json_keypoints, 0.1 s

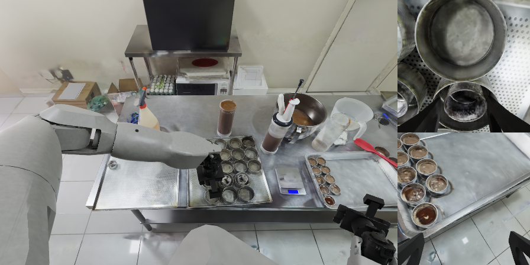R 593 -280 99, 77 -7 -63, 3 -99 15, 89. L 453 238 34, 0 0 -100, -66 75 0, 47. Base. Head 31 51. Camera 121 81 825, 53 33 -78, 53 -85 0
{"right": {"points": [499.8, -271.9, 174.9, 590.7, -226.1, 91.1, 594.4, -334.2, 107.4]}, "left": {"points": [453.2, 237.4, 154.0, 430.7, 262.9, 34.1, 475.5, 212.4, 34.0]}, "base": [0.0, 0.0, 0.000], "head": [0.547, 0.895]}

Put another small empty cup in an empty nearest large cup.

{"right": {"points": [499.7, -271.8, 174.6, 590.8, -225.9, 91.0, 594.4, -334.1, 107.3]}, "left": {"points": [453.5, 237.5, 158.8, 428.2, 266.2, 38.9, 478.6, 209.3, 38.7]}, "head": [0.547, 0.893]}
